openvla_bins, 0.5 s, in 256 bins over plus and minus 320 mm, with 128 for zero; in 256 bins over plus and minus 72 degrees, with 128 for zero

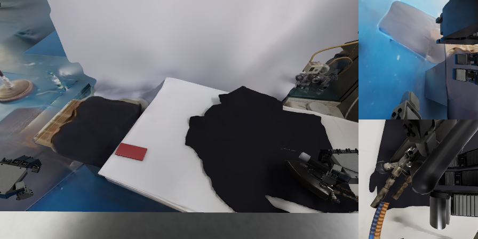R 592 214 685, -2 65 76, -60 60 -53, 20, tips -60 -77 127, -66 -109 132, -37 -113 120, -5 -90 65. L -625 258 702, -12 69 71, -41 -69 60, 85, tips -59 65 140, -76 159 130, -55 188 129, -11 105 32. Base. Camera 775, 0 -64 -76

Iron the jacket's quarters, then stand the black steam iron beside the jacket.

128 129 128 128 129 126 0 128 128 128 128 128 128 128 128 128 128 128 128 128 128 128 128 128 128 171 128 128 128 128 128 128 128 128 128 128 128 128 128 128 128
